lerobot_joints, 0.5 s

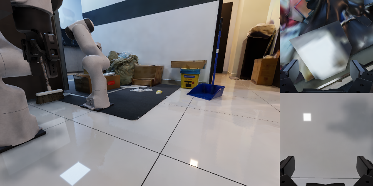R joints 1 -41 1 -153 0 112 46, 330 -242 315, 0 0 -100, -100 0 0, 85. L joints 14 -29 115 -107 31 118 -74, -452 672 241, -2 0 -100, 55 83 -1, 68. Camera 740 -413 347, -48 84 -24, 87 50 0
{"right_j1.pos": 1.0, "right_j2.pos": -41.0, "right_j3.pos": 0.6, "right_j4.pos": -153.1, "right_j5.pos": 0.5, "right_j6.pos": 112.2, "right_j7.pos": 45.8, "right_grip.pos": 100, "left_j1.pos": 14.2, "left_j2.pos": -28.8, "left_j3.pos": 114.9, "left_j4.pos": -107.0, "left_j5.pos": 30.7, "left_j6.pos": 117.6, "left_j7.pos": -74.3, "left_grip.pos": 81}

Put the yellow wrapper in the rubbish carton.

{"right_j1.pos": 1.0, "right_j2.pos": -41.0, "right_j3.pos": 0.6, "right_j4.pos": -153.1, "right_j5.pos": 0.5, "right_j6.pos": 112.2, "right_j7.pos": 45.8, "right_grip.pos": 100, "left_j1.pos": 17.2, "left_j2.pos": -24.3, "left_j3.pos": 106.0, "left_j4.pos": -115.1, "left_j5.pos": 26.6, "left_j6.pos": 119.3, "left_j7.pos": -72.8, "left_grip.pos": 81}
